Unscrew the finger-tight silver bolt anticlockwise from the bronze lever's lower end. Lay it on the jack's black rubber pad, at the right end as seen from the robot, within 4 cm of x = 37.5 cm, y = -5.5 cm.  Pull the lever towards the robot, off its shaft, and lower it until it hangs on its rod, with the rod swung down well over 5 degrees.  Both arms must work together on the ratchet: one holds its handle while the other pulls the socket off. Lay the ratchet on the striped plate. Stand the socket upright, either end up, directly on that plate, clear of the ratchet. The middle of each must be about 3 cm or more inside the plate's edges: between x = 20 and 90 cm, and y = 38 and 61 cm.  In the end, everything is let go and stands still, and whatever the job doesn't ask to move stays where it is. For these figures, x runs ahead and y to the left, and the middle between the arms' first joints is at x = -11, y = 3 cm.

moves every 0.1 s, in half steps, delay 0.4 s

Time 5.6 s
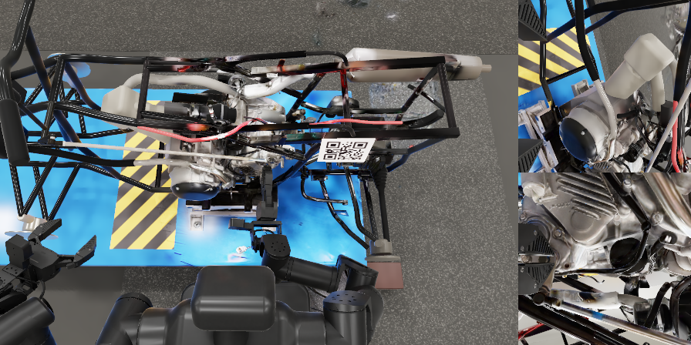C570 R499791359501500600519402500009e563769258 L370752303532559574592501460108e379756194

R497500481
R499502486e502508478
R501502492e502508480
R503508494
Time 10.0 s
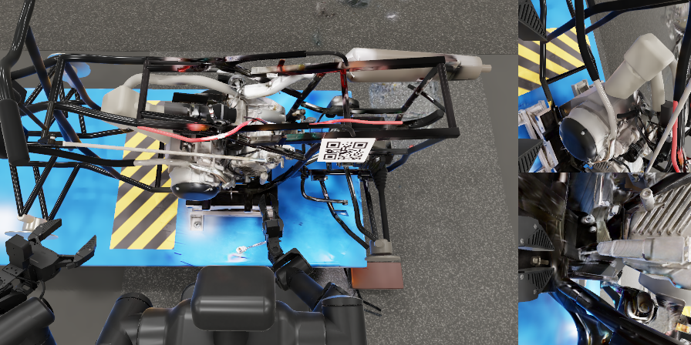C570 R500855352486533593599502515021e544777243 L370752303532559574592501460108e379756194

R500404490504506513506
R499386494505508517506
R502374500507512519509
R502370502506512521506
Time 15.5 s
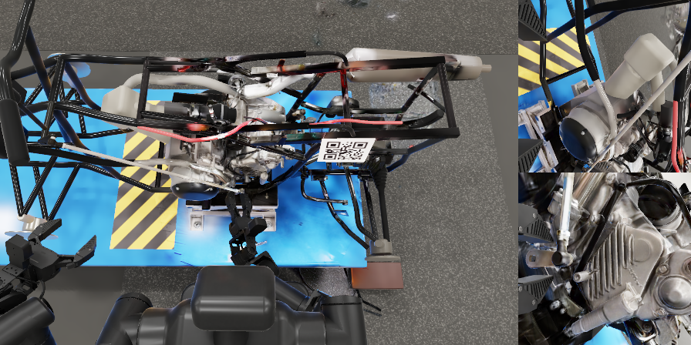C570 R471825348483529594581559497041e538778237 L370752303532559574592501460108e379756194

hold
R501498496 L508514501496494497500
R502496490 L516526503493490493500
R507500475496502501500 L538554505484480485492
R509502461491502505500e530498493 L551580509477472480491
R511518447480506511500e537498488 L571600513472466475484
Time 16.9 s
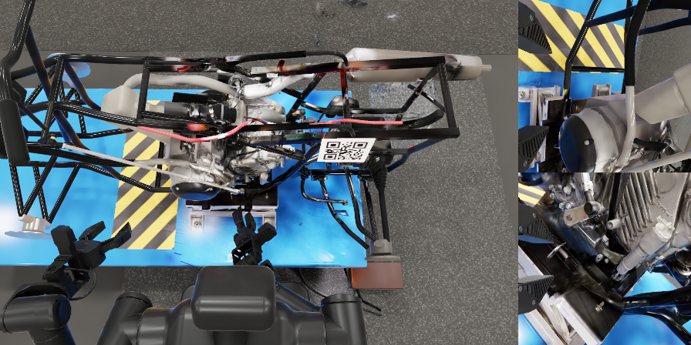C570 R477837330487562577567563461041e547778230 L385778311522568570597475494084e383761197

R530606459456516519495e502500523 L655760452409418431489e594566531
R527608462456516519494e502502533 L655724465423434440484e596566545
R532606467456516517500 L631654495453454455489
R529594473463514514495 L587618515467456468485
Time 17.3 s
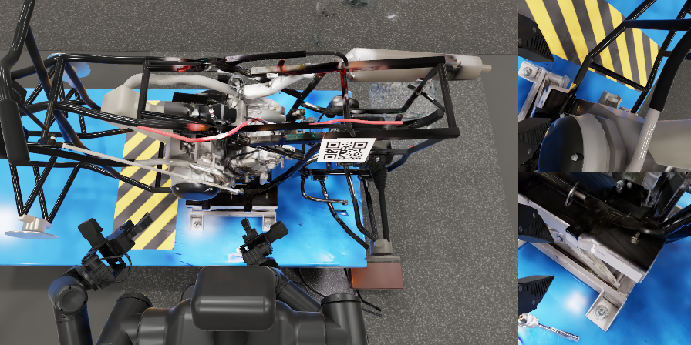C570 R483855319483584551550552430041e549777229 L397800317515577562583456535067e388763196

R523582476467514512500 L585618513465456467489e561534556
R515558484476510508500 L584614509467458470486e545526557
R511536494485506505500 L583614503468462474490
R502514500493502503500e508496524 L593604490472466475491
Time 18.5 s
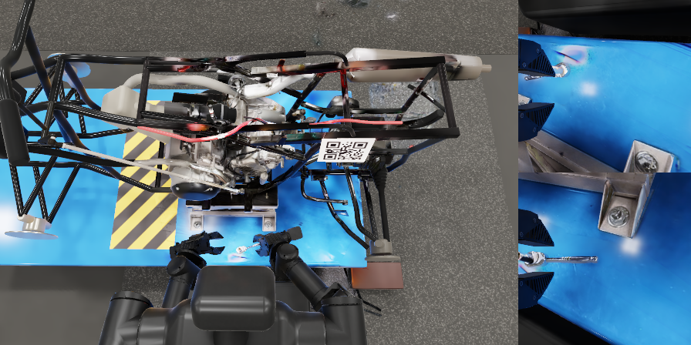C570 R490888307470595510528519406032e547777242 L456881308545588515481493598033e421781220

L506504499e489502506
hold
hold
hold
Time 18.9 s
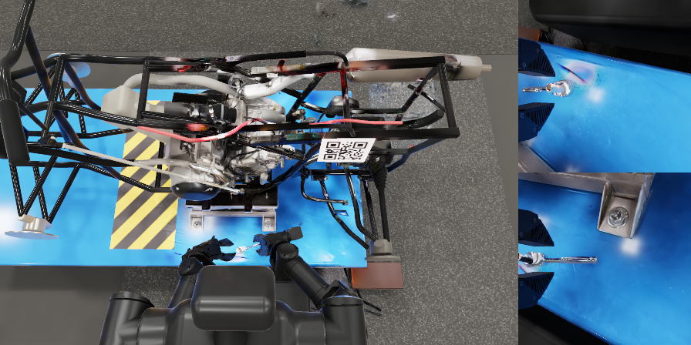C570 R491888307470595510528519406032e549777244 L465888304549586513474501597033e423781224

hold
hold
hold
hold
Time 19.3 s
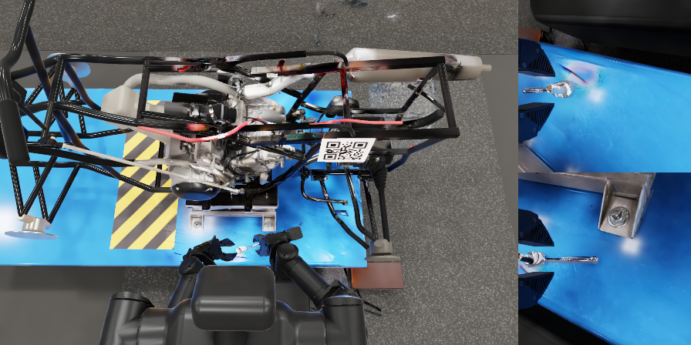C570 R490888307470595510528519406032e549777244 L466889304549586512474501597033e421781224

R498508502
R496516501
R488532500498502498495
R482546501497502495495 Le468500509
R480548500497500495493 L506508501e464502518
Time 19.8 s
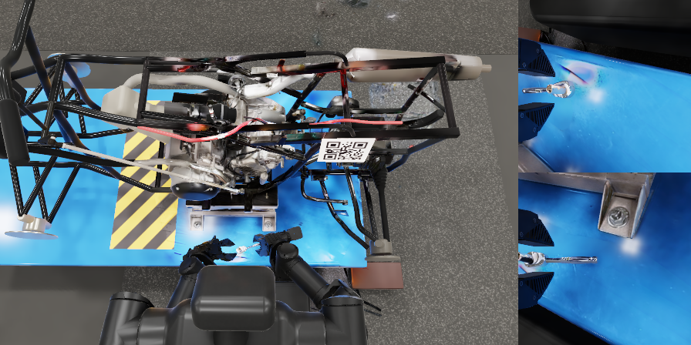C570 R491888307470595510528519406032e548777244 L466889304549587512474501597033e421781225

R483542503 L509512504
R487532502498500498495 L524524500
R490522500 L524536502
R490512500e487492526 L528536503498498498494e494502544
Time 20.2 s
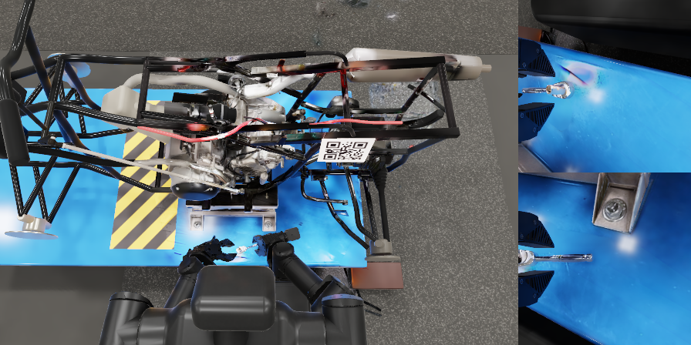C570 R489896307472596510527518405028e542777248 L465889304548587513474501596033e419782226

R492508501e496494522 L522532504498498498494e488500547
R502506502 L506526499500502502494
R502504500 L504518499
R494502497500498502476 L503510496498498500472
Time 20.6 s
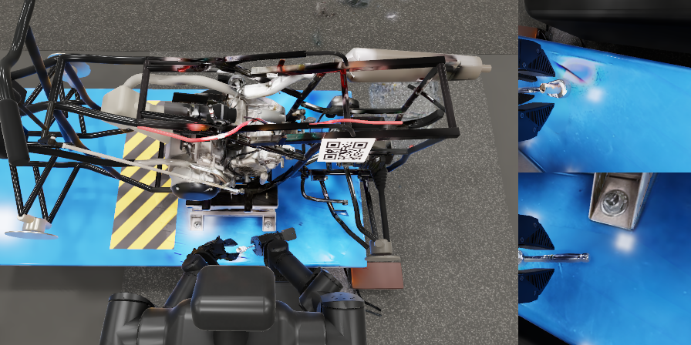C570 R487902308473596509527517405023e535776254 L470894305549586513474500597032e419782231

R494500499500498502476 L504502499498498500473e490500510
R496500499500500500485 L502502498500498500483e489500506
R496500497500500500490 L500502498500500500487
R494500497500500500490 L498502498498500500487
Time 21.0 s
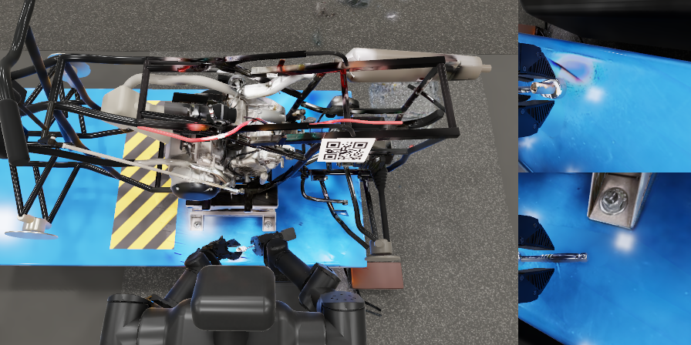C570 R487903308474596509528517405019e534775257 L471899305548587513474500597022e419782237

R494500497500500500490 L498502498498500500487
R494500497 L498498498
R496500497 L499494496
L500486498
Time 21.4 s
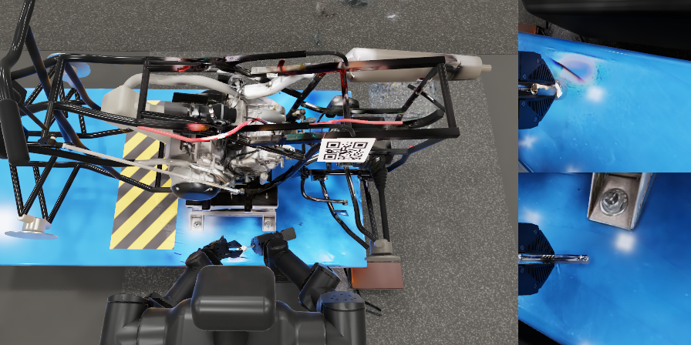C570 R487903308474596509528517405010e534775257 L472899306549587513474500597014e418782238

L504478501e472498495
R504502499e508496510 L506470501e467498494
R508504499e510496512 L510464500
R500500500500500500490 L500500500500500500490
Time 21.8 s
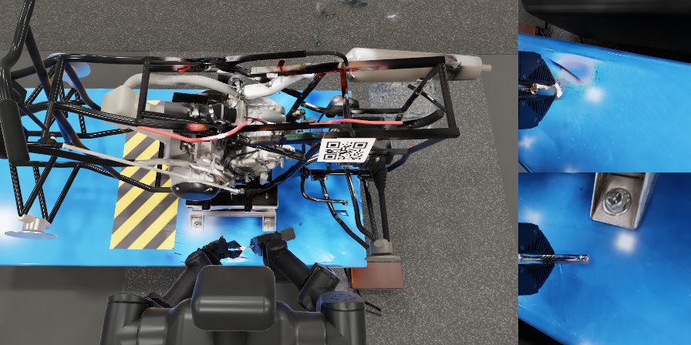C570 R486903308474596509528517405010e534775257 L471898305548587512474501597014e417782237

R500500500 L500500500
L498496500
R501496504 L503492505
R504500503 L504496501
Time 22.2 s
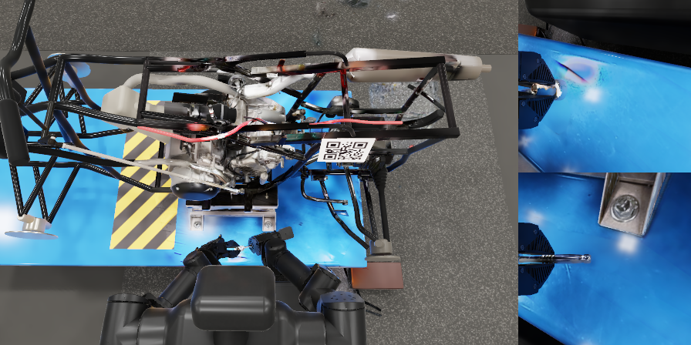C570 R484901308472596510529518406010e535775256 L470894305547587512473501596014e413782236

R504500503 L504496501
R504500503 L504498501
R504500503 L504498503
R504500503 L504498501
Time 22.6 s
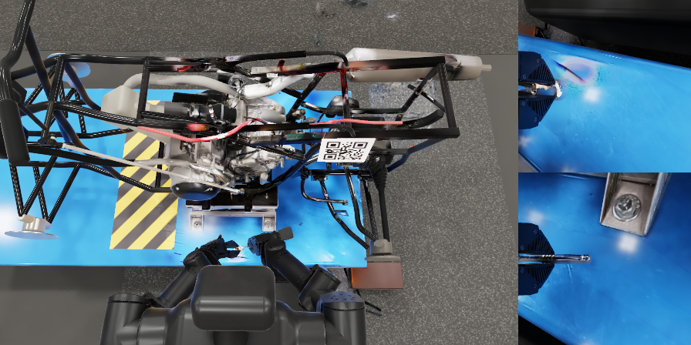C570 R484901308472596509529518406010e534775256 L469895305547588512473501596014e413782236

R504502503 L504494501
R504502503 L504492501
R502504500 L504490501
R502504498 L502488500
R504506499 L504488499e478498508
R507506497 L508490499e478498512
R500500500 L500500500500500500490
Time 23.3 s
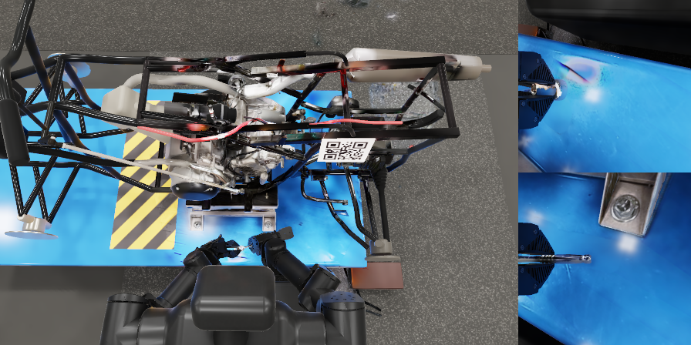C570 R484901309472596509529518406010e534775256 L470893305547587512473501596014e412782236

R500500500500500500490 L500500500500500500490
R494494499
R496492499
R496494499
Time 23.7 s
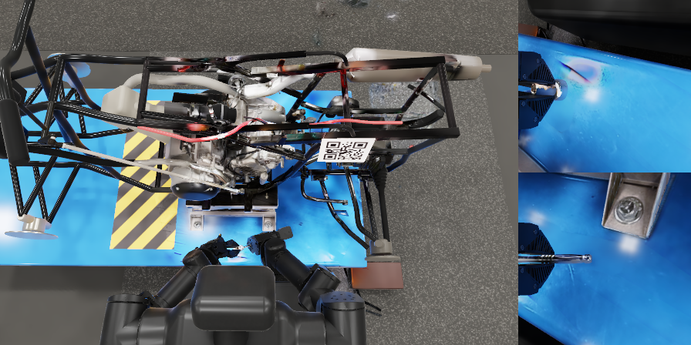C570 R483900309472596509529518406010e534775256 L470892305547588512473501596014e409781237

R494496499
R494498499
R494498499
R494498499
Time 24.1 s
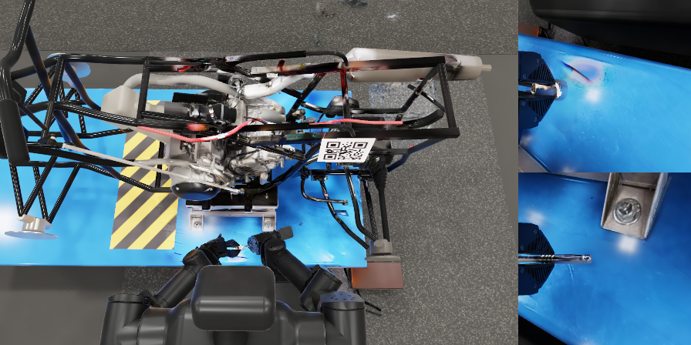C570 R484899309472596509529518406010e535775255 L470892305547587512473501596014e409781237

R494498499500500502514
R496498501500500502508
R498500502500500500506
R504502501
R504502501
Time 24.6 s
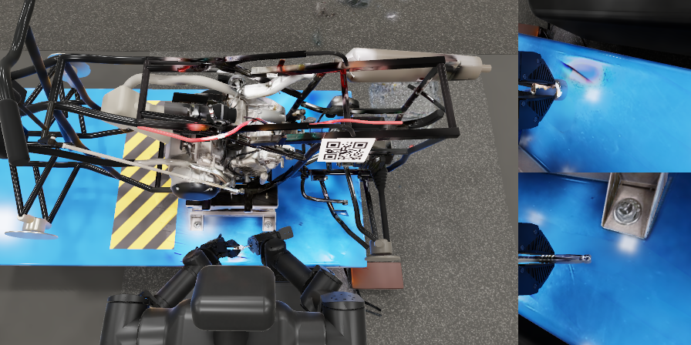C570 R483899309472596509529518406011e535775255 L470892305547588512473501596014e409781237

hold
R498502498500500502500 L498504500
R492504497499500504500 L496508499
R487506496497500508500 L494514499
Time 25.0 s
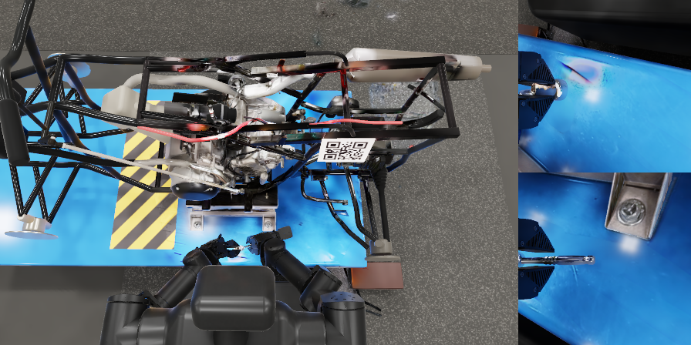C570 R482899309472595509529518406017e535775255 L470892305547588512473501596014e409781237

R480504496496502509500 L494516501
R484504499497502508500 L496514499
R486504498497500506500 L496510499e491498517
R490502500499500506500 L496510499e489498518
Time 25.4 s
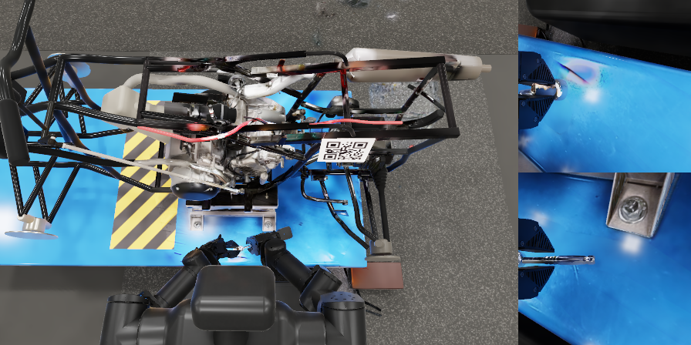C570 R482900308470595508529518406017e535775256 L469893305547588512473501596014e409781237

R494500501499502504482e504496513 L492508501
R500502500500502500482e504496511 L496504499
R502500502500498498488
R502500502500498500490
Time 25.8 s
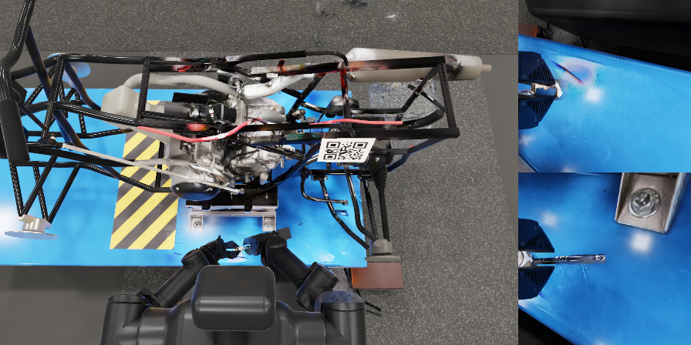C570 R478901307465593506527517405017e533774258 L469895305548587512472502596014e409781239

R502500502500500500490
R502500502500500500490
L500498498
L500496498
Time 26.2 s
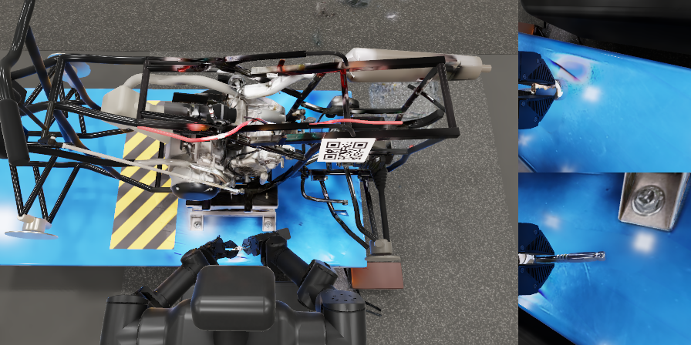C570 R478901307464593506526517405010e533774259 L468896305547588512473501596014e408781240

L502494498
L504490499
R504502501 L504488499
R506502501 L508486499
R510504502 L510486500
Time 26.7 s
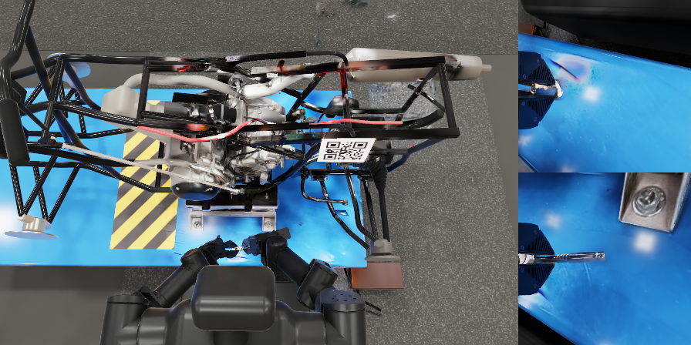C570 R477900307463593506527517405010e533774260 L468896305546588512473501596014e408781240

R512504500 L512484500
R514506500 L514484499
R516508499 L516486499e491498505
R516508499e510496510 L518486499e491498505
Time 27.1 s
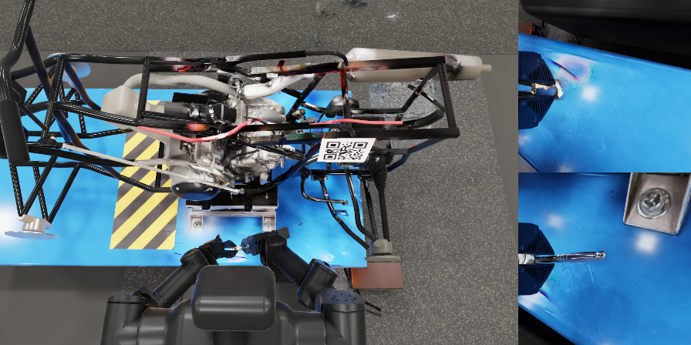C570 R476900307462592506527517405010e533774260 L466895305545588512472501596014e407781239

R518508499e512496510 L520484500
R523510498501498494490 L523484498
R522510500 L522484500
R505502497 L504494501
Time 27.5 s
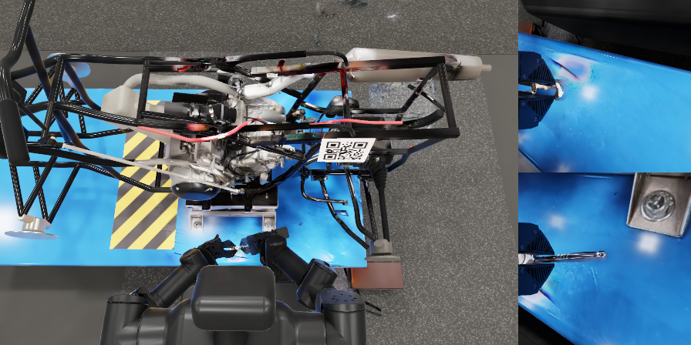C570 R475899307461592506526517405010e533774260 L465894305545589513472501596014e406781239

R497500495 L500494502
R499500496 L498494502
L496496501
L493498503
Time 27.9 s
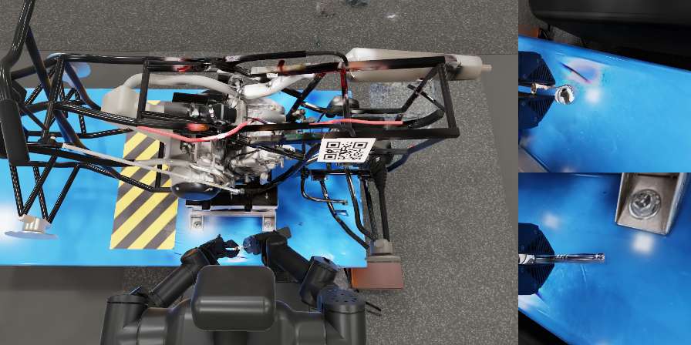C570 R478901308464593507527517405010e534773261 L469891305547587512473502596014e405780239

L495496503
L495496503
L495496503
Re506496511 L493496503
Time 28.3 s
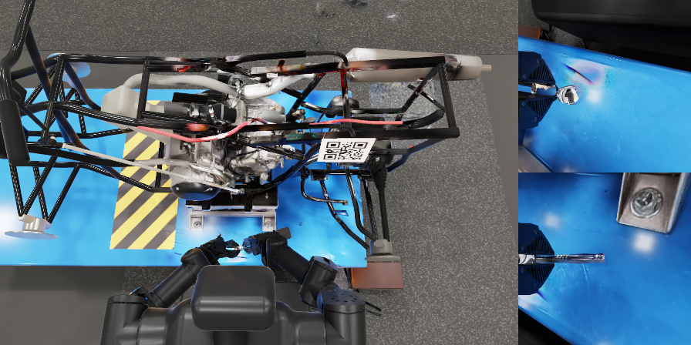C570 R478901307464593506527517405010e534773261 L470890305547587512473502596014e405780239

Re506496511 L493498503
R503500505 L493500503
L493500503
L493500503
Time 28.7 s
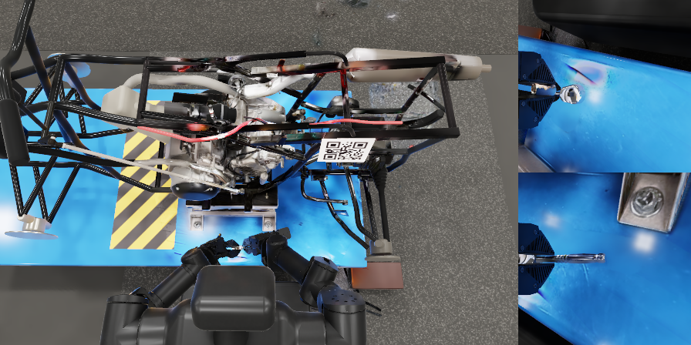C570 R478901307463593506526516405010e534773261 L470889305547587512473502596014e405780239

R496500499 L493500503
L496500501
hold
hold
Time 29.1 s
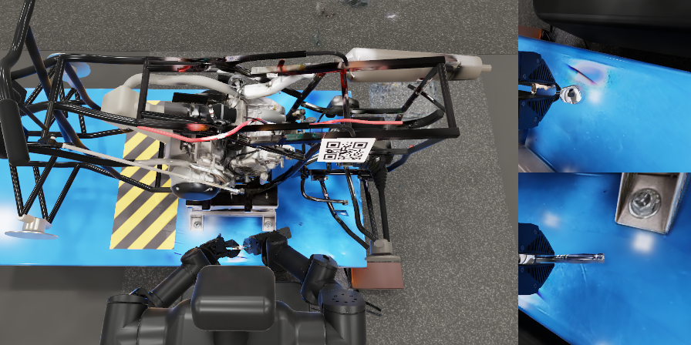C570 R478901307464593506527517405010e535773262 L470889305547587512473502596014e404780238

hold
hold
hold
hold
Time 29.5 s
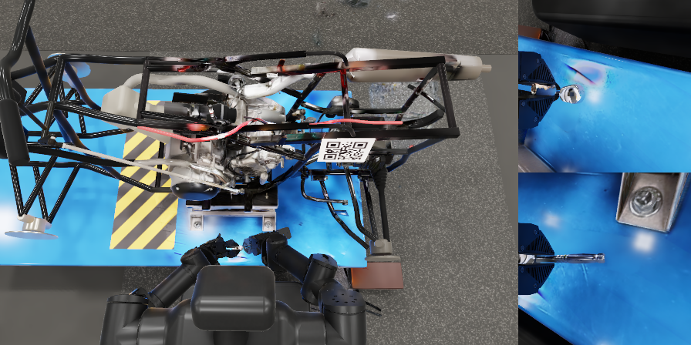C570 R478901307464593506527516405010e535773263 L469889305547587512473502596014e404780238

L490500500
L480498500
L450498505500492498490
L430496508502484498490
L398502512502472498490
L392502515503464494490
R500494498 L381504519505458497490e498496441
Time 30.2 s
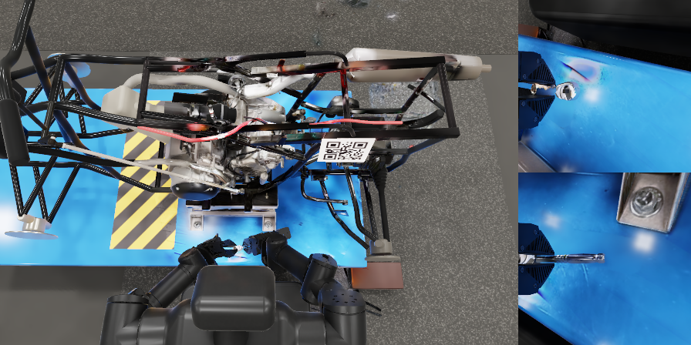C570 R478901307464593506527517405010e535773263 L466889305547587513472501596014e402780237

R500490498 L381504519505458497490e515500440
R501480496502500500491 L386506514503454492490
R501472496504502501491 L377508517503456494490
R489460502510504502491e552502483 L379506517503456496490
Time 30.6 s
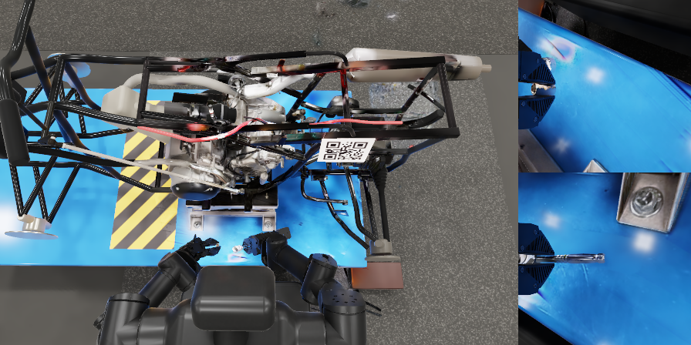C570 R478900307464593506527517405010e535773262 L445889309544586525452499588014e395778230

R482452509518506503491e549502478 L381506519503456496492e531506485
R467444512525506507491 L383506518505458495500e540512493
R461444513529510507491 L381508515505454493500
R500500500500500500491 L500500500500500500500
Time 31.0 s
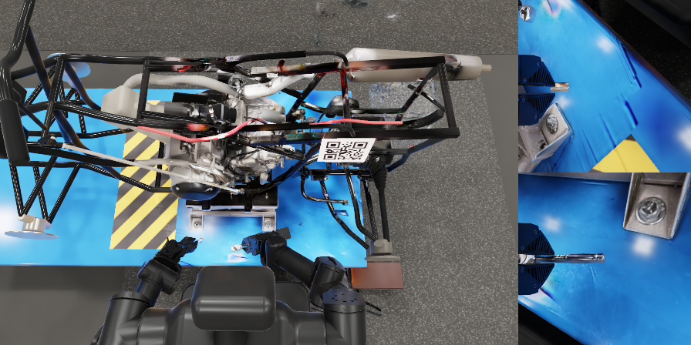C570 R477895308464593509525520405010e541774259 L420889313537584540427499569004e396777222

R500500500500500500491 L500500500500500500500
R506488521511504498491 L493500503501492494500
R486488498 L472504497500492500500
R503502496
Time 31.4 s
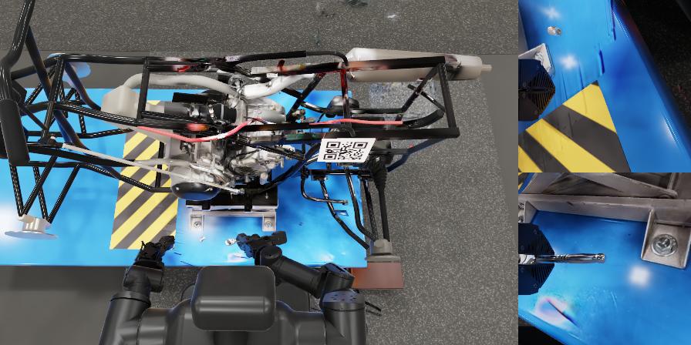C570 R471886310461589525520534408010e548775255 L399890316527582551412499548000e400778221

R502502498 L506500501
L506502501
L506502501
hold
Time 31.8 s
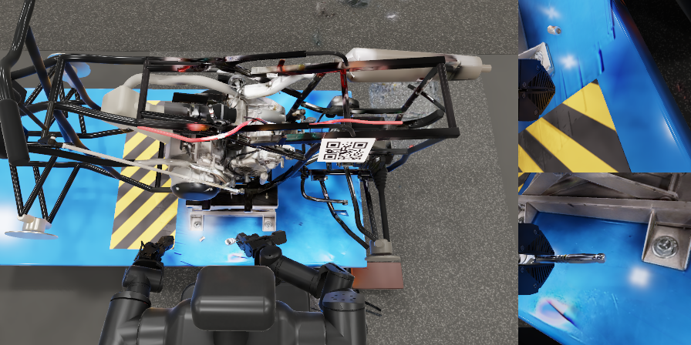C570 R471885312462588527519536409010e547775255 L398890316527581551411500546000e400778221

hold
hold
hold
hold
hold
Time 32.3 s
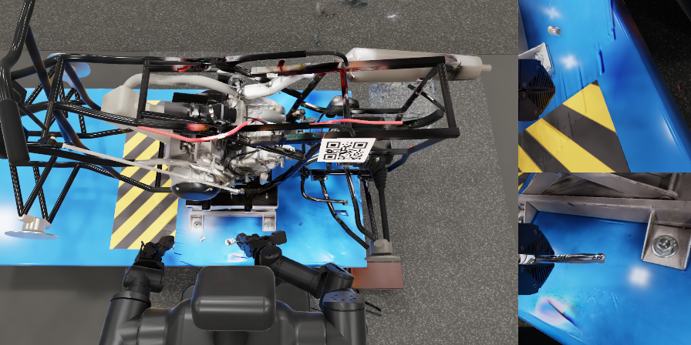C570 R471885312462588527519536409010e547775255 L398890316527581552411500546000e400778221

L511502498502502500532
L521504496502506498532
L545512490505510495525
L559518488510514492509e524506500
L568522484510514492500e528508503
L566520485510512492500
L563518489510514492500
L565518487510516492500
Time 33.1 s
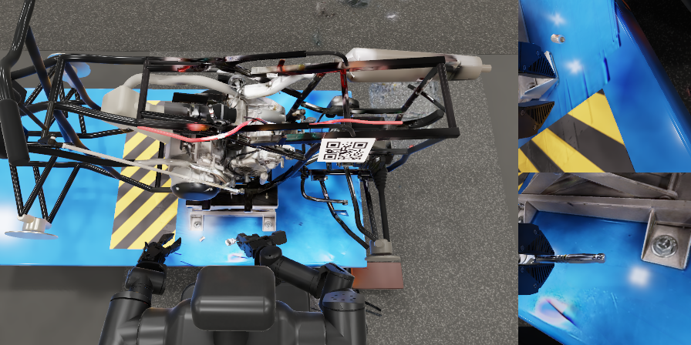C570 R471885312462588527519536409010e547775255 L405891316532578554414500551029e401779221

L548514490507512493500
L532512491505506497500
L515506497
L507504495
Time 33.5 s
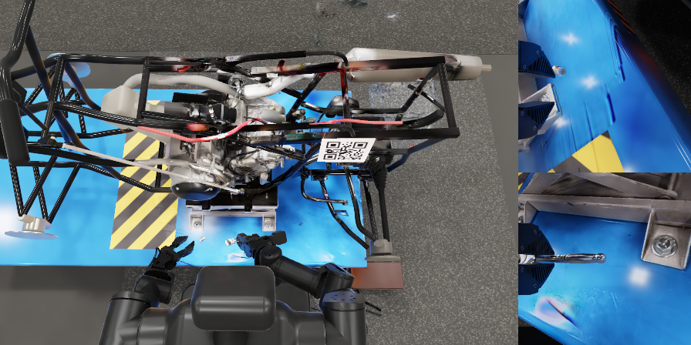C570 R471885312462588527519536409010e547775255 L419895314542571556420501559030e405780223

hold
hold
hold
hold
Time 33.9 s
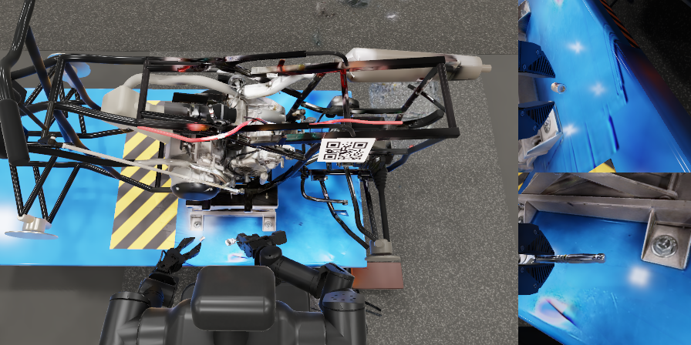C570 R471885312462588527519536409010e547775255 L424896313546568557422501562030e406780226

L504504503
L505506507498502500500
L512512512498504500500
L515520517
L515520517498504502495
L516518515498504502495
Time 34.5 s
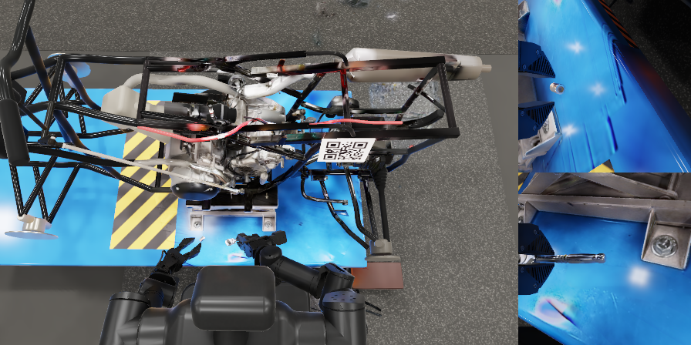C570 R471885312462588527519536409010e547775255 L425897313546568556422501563030e406780227

L512514512500502500495
L509512508
L506508503
L504504503
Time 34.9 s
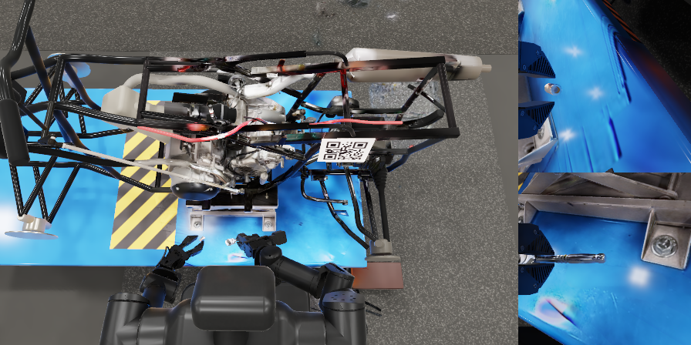C570 R471885312462588527519536409010e547775255 L427900316547569554424501565028e407781234

L504502501498500500475
L502502500500500500475
L502500500500500500484
L500502498498500500487
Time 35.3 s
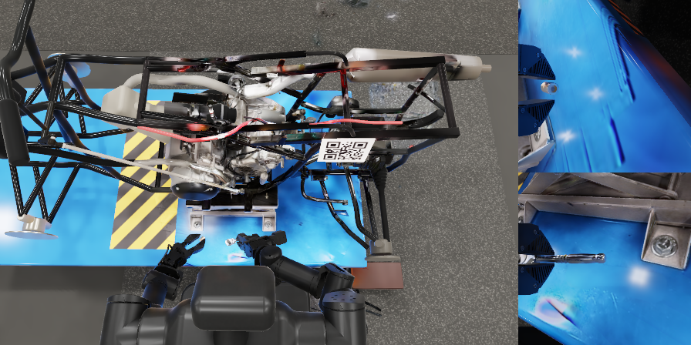C570 R471885312462588527519536409010e547775255 L429902318548569554424501565025e408781240

L500500498500500500487
L500500498500498500487
hold
hold
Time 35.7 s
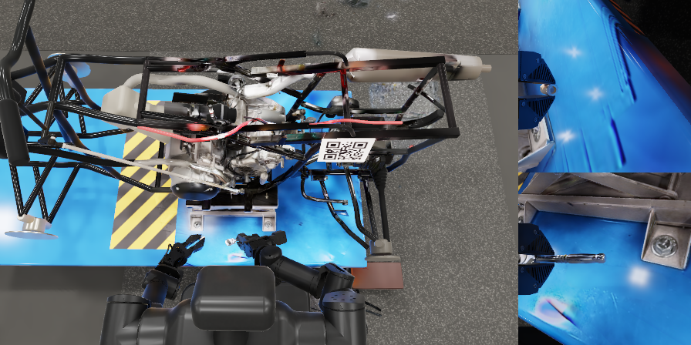C570 R471885312462588527519536409010e547775255 L429902318548569554424501565014e408781241

hold
hold
L496494499
L496488497
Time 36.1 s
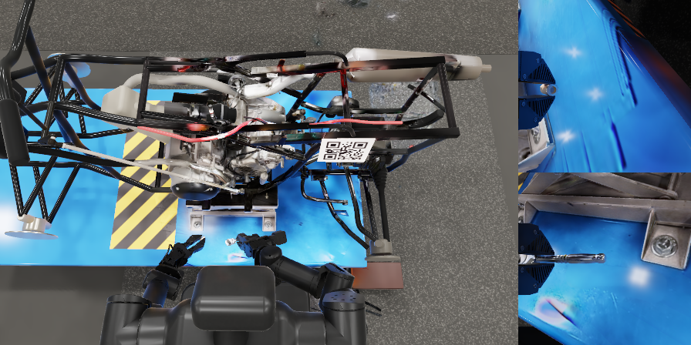C570 R471885312462588527519536409010e547775255 L429902318548569554424501565014e409781240

L491476494503504505490
L485466493505506509490
L473468493514514525490
L466472496522522538490
L465480494522530549490
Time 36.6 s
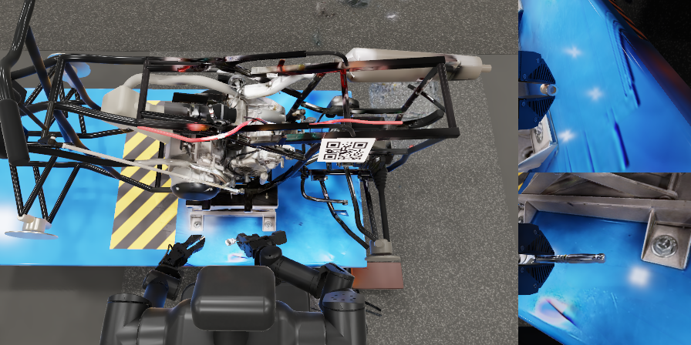C570 R471885312462588527519536409010e547775255 L429901318547570554424501565014e408781236

L466484498523534555490
L465486500521536554490
L464490496519536554490e464488485
L462492497516538556490e467488492
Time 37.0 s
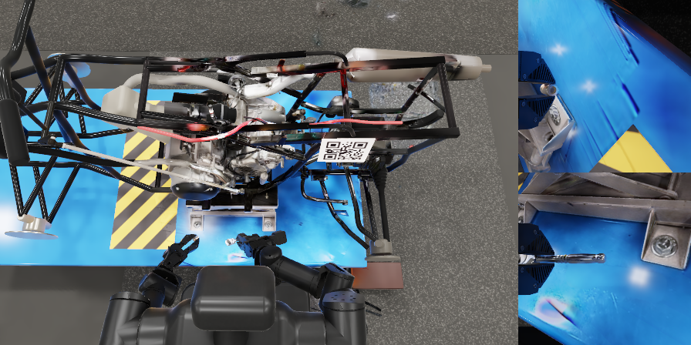C570 R471885312462588527519536409010e547775255 L422895317538573557435478572014e404780225

L466494496512540557490
L466496498508538556490
L464498498506538556490
L464500500504540558490
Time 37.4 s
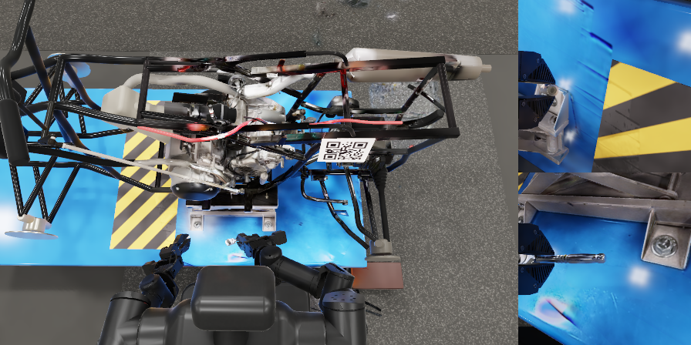C570 R471885312462588527519536409010e547775255 L413892317521577561471446579014e398778220

L461504501504540558490
L462508499500538557490
L460512499498538559490
L459512501494538558490
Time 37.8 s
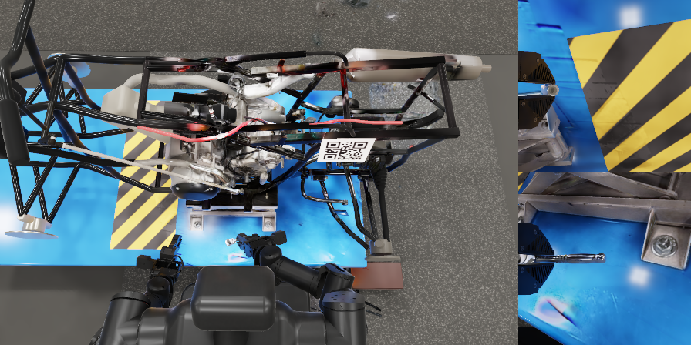C570 R471885312462588527519536409010e547775255 L405891317505579562520439577014e395776221

L456516498492538557490
L457514502490536555490e511506528
L457516501488534555490e513506529
L472512499491522539490
